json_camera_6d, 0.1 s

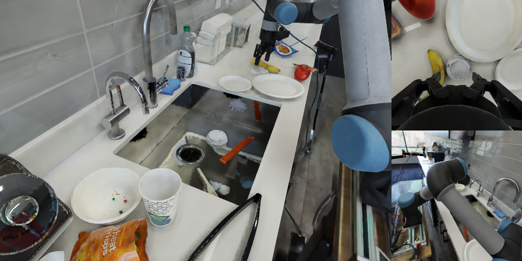R 322 -333 1193, -6 79 61, -69 41 -59, 84. Camera 512, 5 -79 -61
{"arm": {"position": [0.322, -0.333, 1.193], "rotation": [0.721, 0.459, -0.519, -0.690, 0.414, -0.593], "gripper": 0.084}}

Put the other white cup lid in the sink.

{"arm": {"position": [0.321, -0.332, 1.193], "rotation": [0.551, 0.539, -0.637, -0.833, 0.303, -0.463], "gripper": 0.085}}
